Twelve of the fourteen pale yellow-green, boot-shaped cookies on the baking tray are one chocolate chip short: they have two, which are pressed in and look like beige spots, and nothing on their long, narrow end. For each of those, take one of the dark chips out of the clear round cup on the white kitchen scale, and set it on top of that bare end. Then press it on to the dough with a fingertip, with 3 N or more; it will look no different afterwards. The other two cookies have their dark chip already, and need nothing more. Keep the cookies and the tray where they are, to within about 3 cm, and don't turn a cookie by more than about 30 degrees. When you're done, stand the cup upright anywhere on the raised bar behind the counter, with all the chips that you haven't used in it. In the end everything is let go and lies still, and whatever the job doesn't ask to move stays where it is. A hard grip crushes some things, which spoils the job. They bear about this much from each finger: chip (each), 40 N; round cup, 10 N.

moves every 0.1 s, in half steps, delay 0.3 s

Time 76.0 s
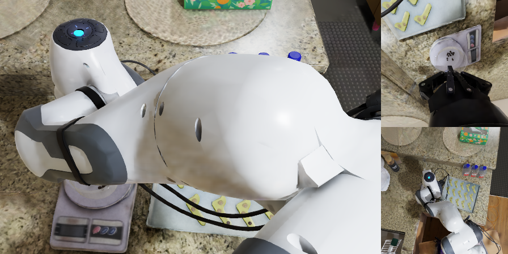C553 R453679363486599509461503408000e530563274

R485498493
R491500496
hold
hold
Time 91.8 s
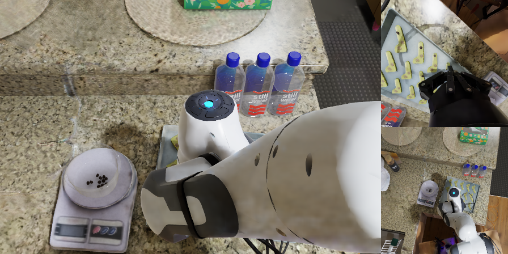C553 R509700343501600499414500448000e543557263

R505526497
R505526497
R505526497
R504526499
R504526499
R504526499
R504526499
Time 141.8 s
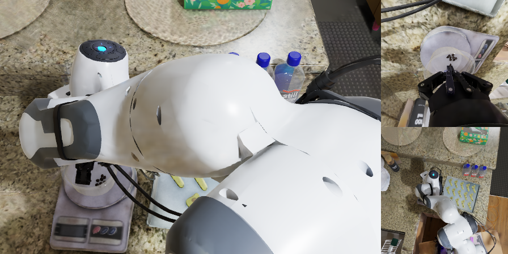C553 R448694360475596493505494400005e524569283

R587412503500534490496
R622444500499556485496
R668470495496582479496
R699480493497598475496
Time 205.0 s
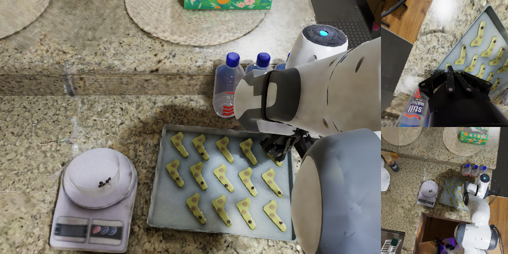C553 R554691378500600501415500447000e548562278

R365458481498476500500
R339482478498472498500
R316496474496466497500
R302500469496464497500
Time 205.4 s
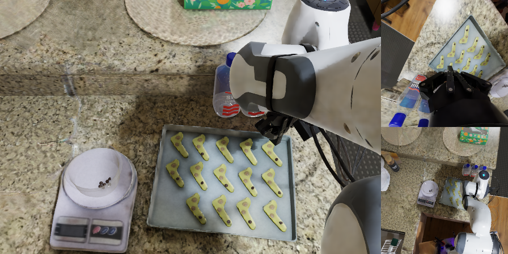C553 R543679377499600501419500441000e548559271

R292498467496460497500
R288498470498460498500
R288498478498458498500
R289500485498460498500
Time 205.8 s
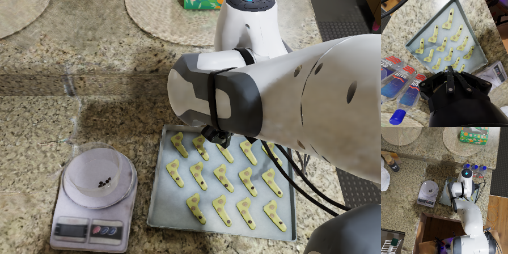C553 R513679371499600501433500426000e543559269

R300502489497462495500
R308504492497464495500
R331504499497468495500
R349504502497472495500
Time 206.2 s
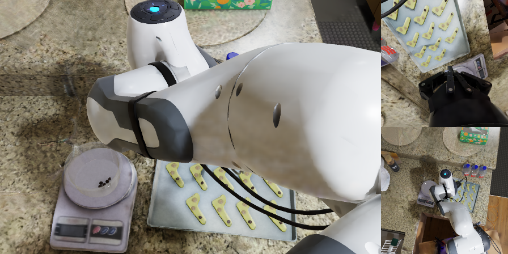C553 R477678364498600502454501411000e535561272

R386504508497480495500
R416504512496486497500
R450504515496494497500
R473502515
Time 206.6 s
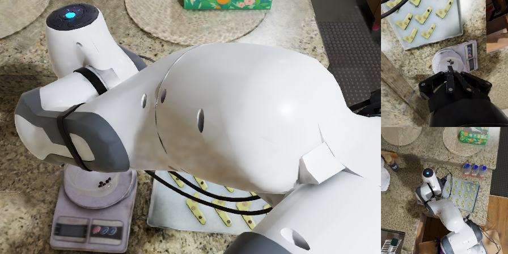C553 R458678362499600501467501406000e529564276

R483500513
R488500510
R488498508
R489500506
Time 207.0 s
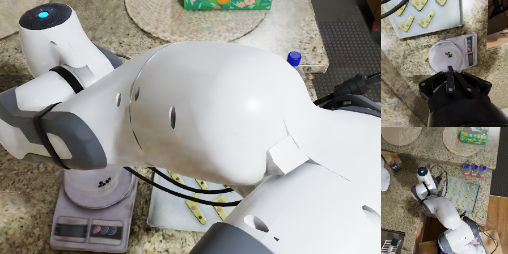C553 R453678362499600501469500405000e526566279

R491502504
R495502503
hold
hold
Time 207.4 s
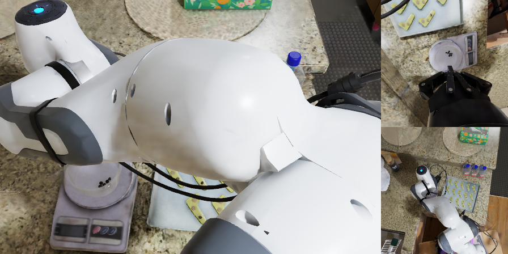C553 R451678363500600500469500405000e525567280

hold
hold
hold
hold
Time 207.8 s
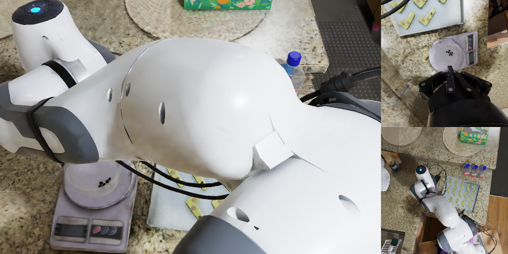C553 R451679364500600500469500405000e524567280

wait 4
R507508495500506500514
R512516492500512500512
R519536485498520502510
R526554481498528502500
R522568482497524504500
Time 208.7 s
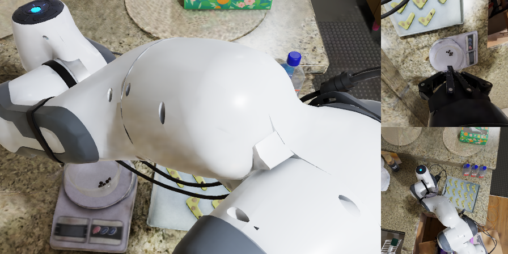C553 R451679364500600499467500406012e524567280

R515574485499520504500
R504564489499514506500
R497554493501508506500
R495536497501506506500
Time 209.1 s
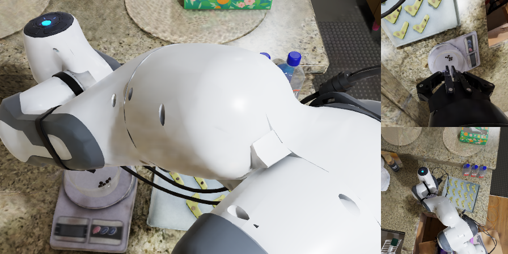C553 R456686362502600498457499410013e524568281

R493522496501504506500
R493512496501502506500
R492508498501502506500
R493508496501502506500
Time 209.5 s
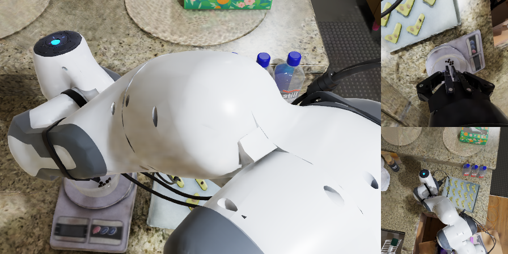C553 R456692361502600498454499411013e523569282

R495508497501502506500
R496508497
R499506496
hold
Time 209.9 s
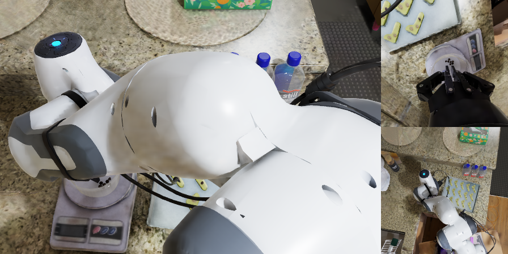C553 R456692361501600498454499411013e523569282

hold
hold
hold
hold
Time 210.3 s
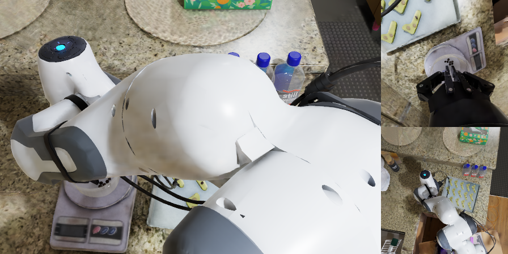C553 R456693361499600498453498412013e523569282

hold
R504504499
R509510498
R507510497
R505508497
R502504498
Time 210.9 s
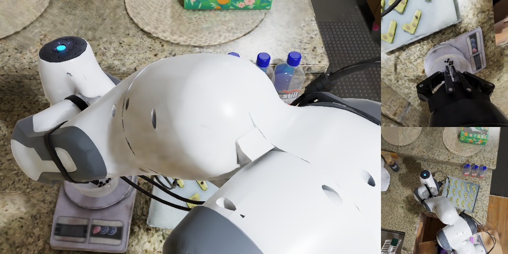C553 R456694361499600498453498412013e523569282

hold
hold
R504502499
R507506497
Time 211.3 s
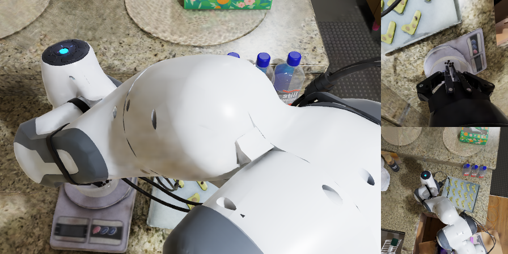C553 R456695360499600498454498411013e523569282

R507504497
R505502497
hold
hold
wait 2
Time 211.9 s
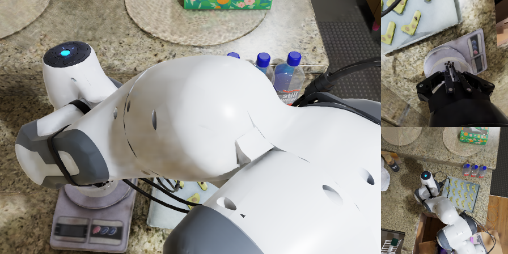C553 R457695360499600499454498411013e523569282

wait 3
R502502500498500500488
R502502502498500500488
R500502502498500500490
R500502502500500500494
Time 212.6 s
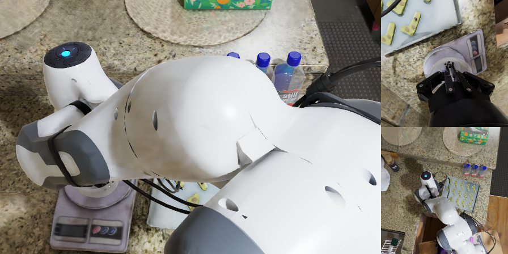C553 R457695360499600498454498411010e523569282

R500502502500500500494
R500502502500500500494
R500482502
R499462504
R497426505
R495396505
R507392507498504500494
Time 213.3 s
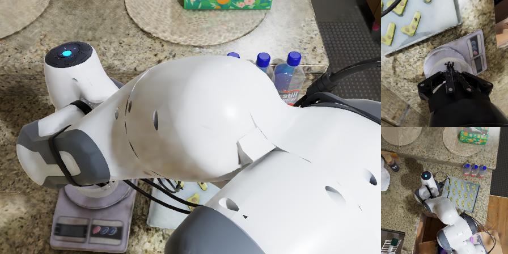C553 R457694360499600499454498411006e524568281

R518404510498506500494
R562438518498516500494
R598468528500524498494
R650488536500536498494
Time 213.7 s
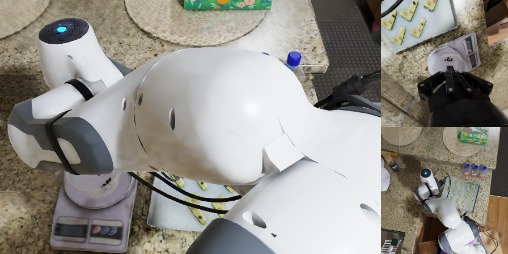C553 R458681361499600499453498412006e527565278

R684498537500544498494
R708496539500552498494
R716492541502556500494
R714496541504558501494
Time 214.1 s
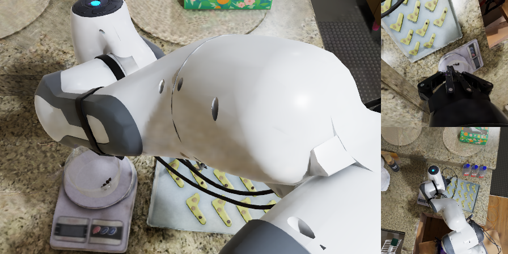C553 R477678368500600498441498419006e533562275

R710502542506558499494
R688526537504554499494
R666550535504550499494
R623572529504540499494
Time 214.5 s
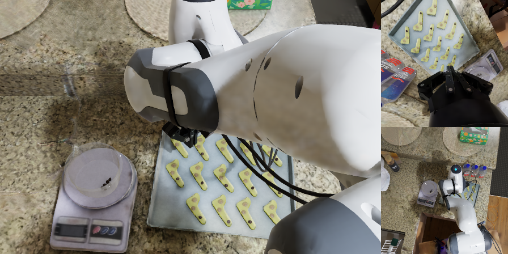C553 R513678376500600498422499438006e541560274

R588590528502532498494
R542590523502520498494
R515584519500512498494
R499560516502506498494
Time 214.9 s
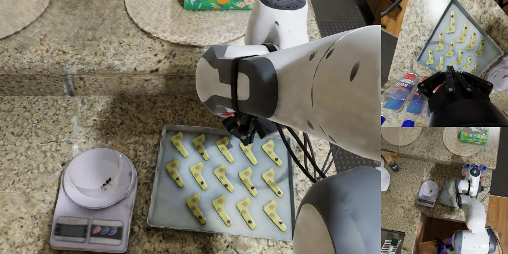C553 R538686379499600499410499456006e545561276

R493538515
R491522515
R491516513
R492512511
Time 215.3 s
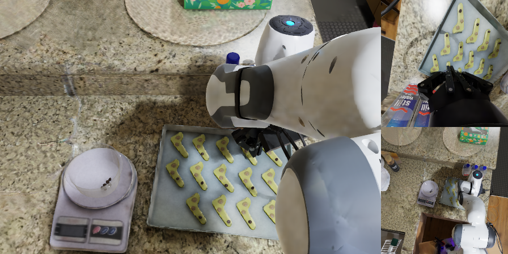C553 R541697380500600499408499460006e544564283

R492514511
R492510511
R492508511
R494506511
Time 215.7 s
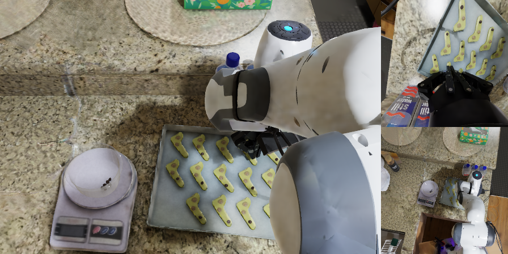C553 R540698380500600499408499460006e543564284

R494506511
R494506511
R494504509
R495504505
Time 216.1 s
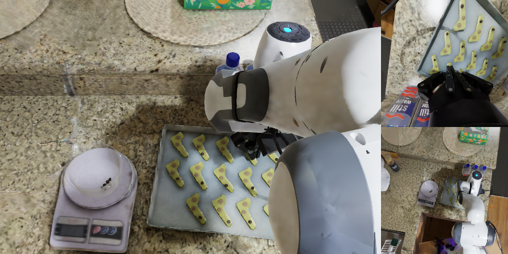C553 R540699380500600499408499460006e543565284

R497500505
R499500504
R499498504
hold
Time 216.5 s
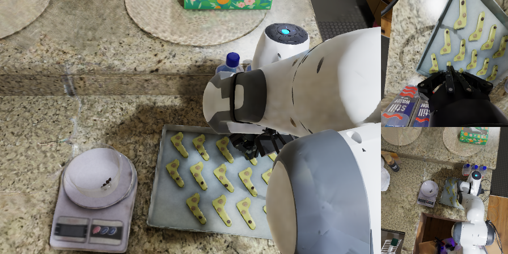C553 R540700381500600500408500460006e543565285

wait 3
R500506502
R498514502
R498512502
R500510502
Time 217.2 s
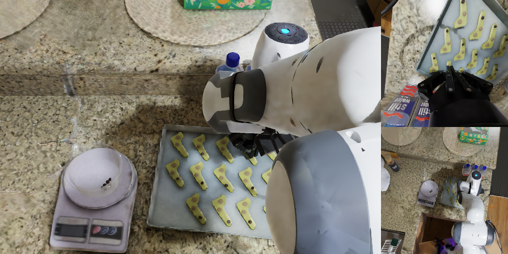C553 R539699381500600500408500460006e543565285

R500504502
hold
hold
hold
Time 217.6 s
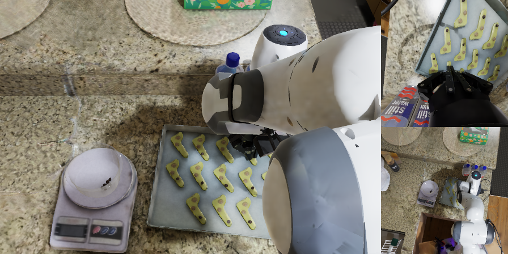C553 R539701381500600500408500460006e543566286

R500500502500500500515
R500498500500500500515
R500496500500500500514
R500494500500500500505
R500492500
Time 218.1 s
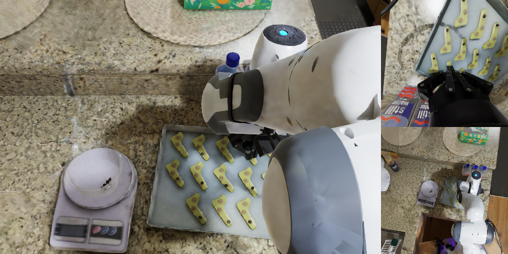C553 R539701382500600500408500460015e543566286

R500488498
R501490496
R499492496
R499492494
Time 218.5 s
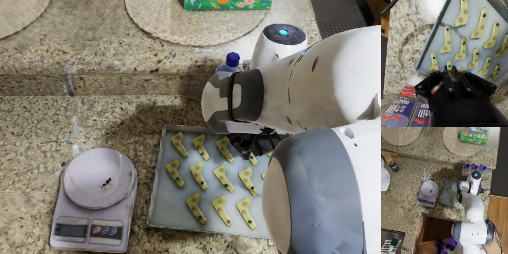C553 R539700382500600501408500460021e543566286

R499492494
R499492494
R499492494
R500492492
R502494492
R502494492
R502496492
R501498494
R503500495
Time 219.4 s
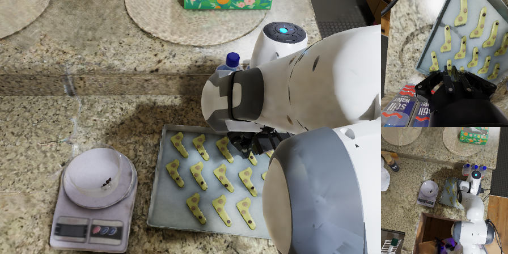C553 R539700383500600501408500460021e543566286

R503502496
R503502496
R503502496
R503502496
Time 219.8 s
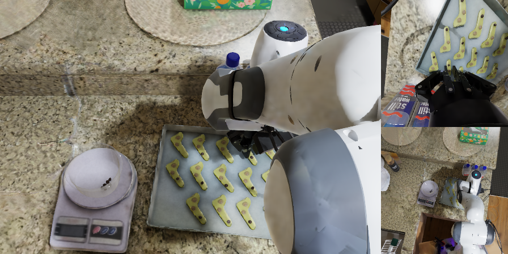C553 R539699382499600500408499460021e543565285

hold
hold
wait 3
R502498498500500500479
R505500497500500500479
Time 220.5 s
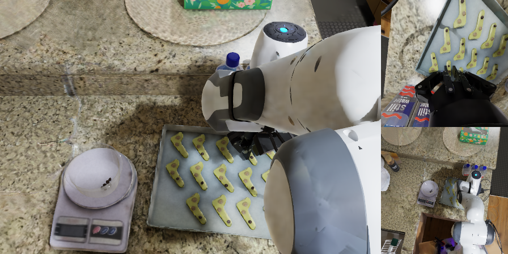C553 R539699382500600500408500460021e543565285

R507500493500500500482
R510502492500500500492
R509506496
R506508501
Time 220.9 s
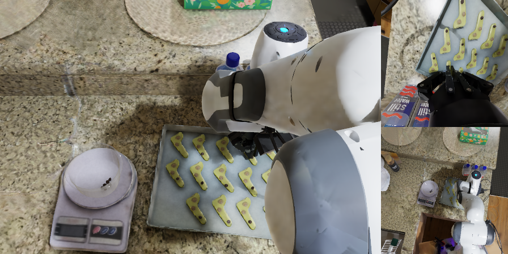C553 R539699381500600500408500460000e543565285

R503510505
R503512507
R503516507
R501520506
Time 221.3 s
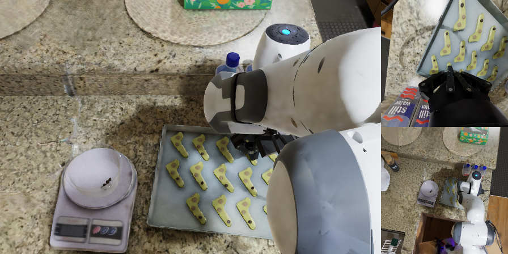C553 R540700380500600499408500461000e543565285

R501526506
R501528506
R498526508
R498524508
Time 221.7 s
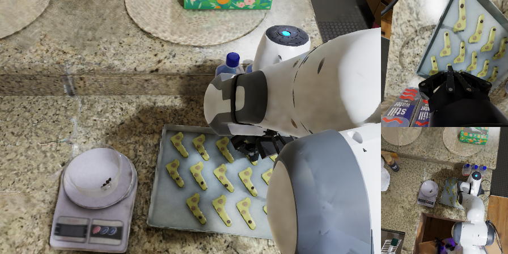C553 R540700379500600499408500461000e543565285

R498524508
R498524508
R498524508
R498522508
R498522508
R498522508
R498522508
R498522508
R498522508
R498522508
R499522506
R499504506
R499486506
R499448506
R499410506
R487380502500496500500
R476364499500492500500
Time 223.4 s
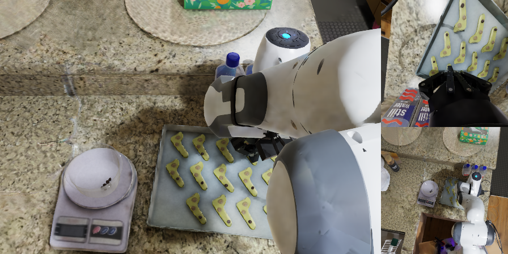C553 R540700380500600500408500461000e544564283

R439388490500482500500
R403418483498474500500
R360456474498460500500
R335480469496452499500
